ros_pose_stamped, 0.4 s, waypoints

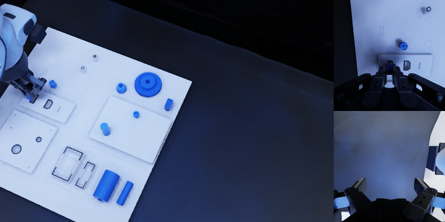R 322 -254 298, -3 0 -100, -100 0 3, 85. L 439 388 54, 0 0 -100, -7 -100 0, 9. Camera 196 -13 787, 37 13 -92, 33 -94 0
right_pose: {position: {x: 0.3222, y: -0.2536, z: 0.2984}, orientation: {x: 0.707, y: -0.707, z: -0.011, w: 0.011}}
right_gripper: {position: 0.0849}
left_pose: {position: {x: 0.4388, y: 0.3882, z: 0.0539}, orientation: {x: 0.999, y: -0.034, z: 0.001, w: 0.002}}
left_gripper: {position: 0.0092}

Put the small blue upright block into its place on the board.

left_pose: {position: {x: 0.4393, y: 0.3877, z: 0.0439}, orientation: {x: 0.999, y: -0.037, z: 0.000, w: 0.004}}
left_gripper: {position: 0.0000}
